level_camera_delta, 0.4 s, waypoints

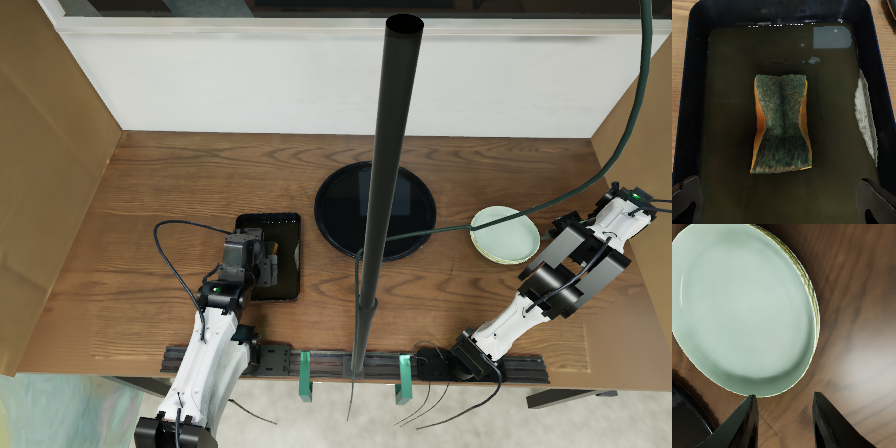R 521 819 455, -16 93 32, 42 36 -84, 27. L -196 841 414, 2 74 67, 100 0 -2, 74. Camera 959, 0 85 53, 100 0 0

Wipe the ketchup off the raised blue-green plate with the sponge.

done
